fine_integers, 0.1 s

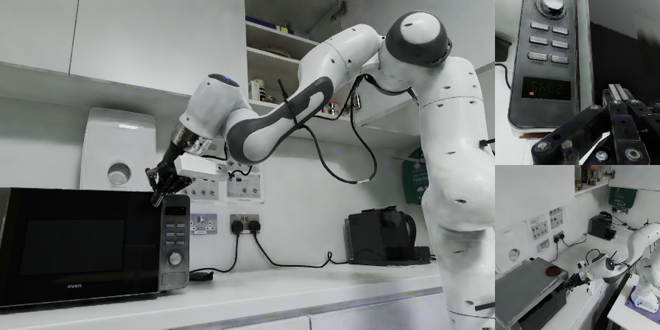R 399 514 230, 67 31 -68, -42 91 0, 0. Camera -349 605 119, 88 -40 26, -40 -91 -4
39865,51443,22974,-5000,22734,2206,30

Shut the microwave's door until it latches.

41803,51795,23058,-4681,22688,2108,10
